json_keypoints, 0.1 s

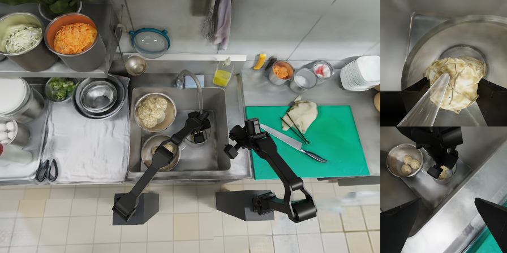R 309 -188 384, 32 33 -89, 71 -70 -1, 86. L 450 -43 110, 23 -18 -96, -96 -22 -19, 52. Camera 57 77 1403, 30 -6 -95, -2 -100 5
{"right": {"points": [270.7, -227.7, 490.3, 271.1, -150.5, 384.4, 346.2, -224.6, 383.3]}, "left": {"points": [422.4, -21.1, 224.9, 415.9, -51.3, 103.5, 484.4, -35.3, 117.0]}}

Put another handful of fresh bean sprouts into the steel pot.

{"right": {"points": [270.7, -227.5, 490.2, 270.7, -150.2, 384.3, 346.2, -224.5, 383.0]}, "left": {"points": [423.1, -21.4, 215.1, 410.3, -53.2, 92.5, 491.6, -34.0, 108.6]}}
